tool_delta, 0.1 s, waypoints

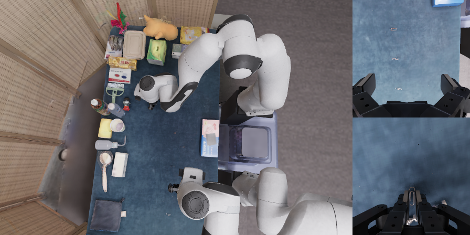R -127 1197 316, 0 100 0, 29 0 96, 7. L 41 898 -127, -3 100 -2, 99 3 -15, 85. Camera 1225, 0 98 18, 100 0 0

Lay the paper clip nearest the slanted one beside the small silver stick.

R501500484500500500510
